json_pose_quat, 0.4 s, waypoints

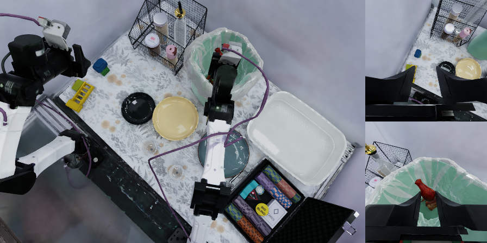R 594 66 233, 83 51 -24, 52 -85 -2, 39. L 247 411 301, 75 33 -57, 40 -91 1, 59. Camera 188 -95 963, 18 16 -97, 66 -75 0
{"right": {"position": [0.594, 0.066, 0.233], "rotation": [0.172, -0.760, -0.208, -0.591], "gripper": 0.039}, "left": {"position": [0.247, 0.411, 0.301], "rotation": [0.092, -0.867, -0.185, -0.453], "gripper": 0.059}}

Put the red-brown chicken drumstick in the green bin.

{"right": {"position": [0.595, 0.071, 0.261], "rotation": [0.182, -0.735, -0.207, -0.620], "gripper": 0.017}, "left": {"position": [0.247, 0.411, 0.300]}}
